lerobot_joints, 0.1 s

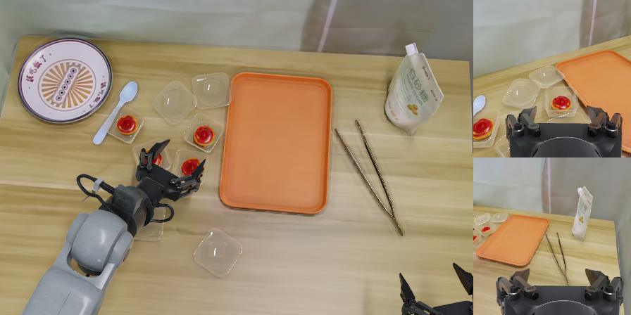R joints 44 -62 -107 137 41 -21 -17, 293 -338 210, 77 21 -60, 25 -97 -2, 89. L joints 64 -70 -10 -100 -11 34 6, 516 80 72, 75 -37 -54, -44 -90 0, 82. Camera 154 -38 1223, 30 2 -96, 5 -100 0
{"right_j1.pos": 44.2, "right_j2.pos": -61.7, "right_j3.pos": -107.2, "right_j4.pos": 137.1, "right_j5.pos": 41.4, "right_j6.pos": -20.6, "right_j7.pos": -17.0, "right_grip.pos": 100, "left_j1.pos": 64.2, "left_j2.pos": -70.5, "left_j3.pos": -10.5, "left_j4.pos": -100.1, "left_j5.pos": -10.7, "left_j6.pos": 33.5, "left_j7.pos": 6.0, "left_grip.pos": 91}

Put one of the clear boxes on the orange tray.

{"right_j1.pos": 44.2, "right_j2.pos": -61.7, "right_j3.pos": -107.2, "right_j4.pos": 137.1, "right_j5.pos": 41.4, "right_j6.pos": -20.6, "right_j7.pos": -17.0, "right_grip.pos": 100, "left_j1.pos": 59.7, "left_j2.pos": -72.7, "left_j3.pos": -8.7, "left_j4.pos": -94.5, "left_j5.pos": -9.6, "left_j6.pos": 33.8, "left_j7.pos": 5.9, "left_grip.pos": 91}
